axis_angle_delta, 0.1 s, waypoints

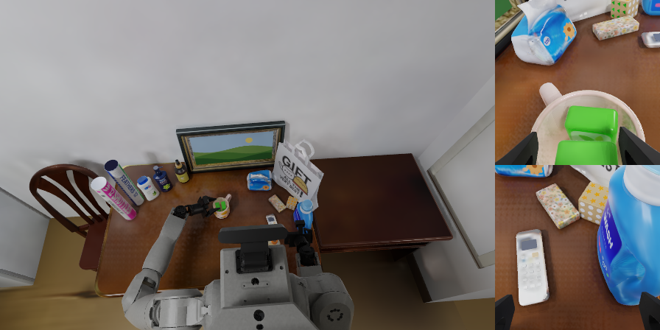R 359 -239 177, 78 1 -63, 0 -100 -2, 89. L 566 162 121, 34 -87 -36, -94 -31 -12, 57. Camera -86 16 1476, 55 -3 -83, -8 -100 -2

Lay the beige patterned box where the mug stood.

left position: 0.0 -0.1 0.1; rotation: 0.16 0.98 -0.09 0.1; gripper: 5.7
